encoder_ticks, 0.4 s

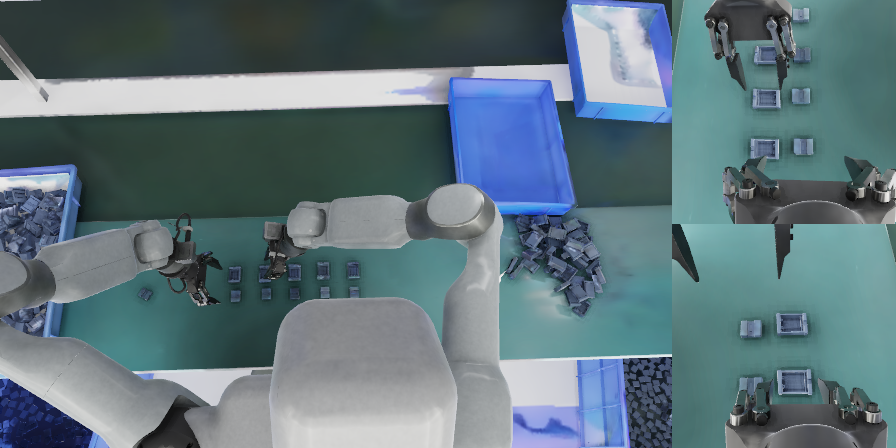R joints 30 79 -93 85 79 -31 -16, 431 155 50, -1 42 -91, 100 0 -1, 53. L joints 112 40 -41 -107 -51 5 32, 371 264 100, 0 -34 -94, -100 0 0, 89. Camera -16 -14 1302, 41 -2 -91, -3 -100 0
2385,2946,989,3013,2943,1694,1863,53,3320,2507,1580,832,1465,2107,2415,89

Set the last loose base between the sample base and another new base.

2497,2880,957,3032,2931,1715,1755,89,3320,2507,1580,832,1465,2107,2415,89
